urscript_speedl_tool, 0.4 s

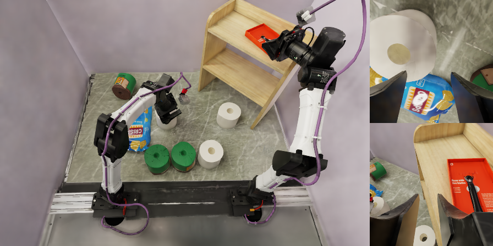R 305 461 603, -52 6 85, 86 1 52, 27. L -77 844 534, 28 94 18, 42 5 -91, 66. Camera 976, 2 86 51, 100 -2 0

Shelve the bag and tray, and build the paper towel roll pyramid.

speedl(in_tool([0.001, -0.030, -0.038, 0.00, 0.00, 0.00]), a=5) # right
rq_move(173) # right
speedl(in_tool([-0.001, -0.002, 0.009, -0.01, 0.01, 0.01]), a=5) # left
rq_move(57) # left
